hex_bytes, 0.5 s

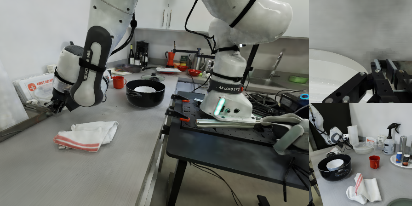R -435 326 508, -53 83 18, -31 1 -95, 16. Camera 355, 3 45 89, 100 -7 0

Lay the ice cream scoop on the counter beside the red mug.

7B38FF7037DA7FE7C3FF1
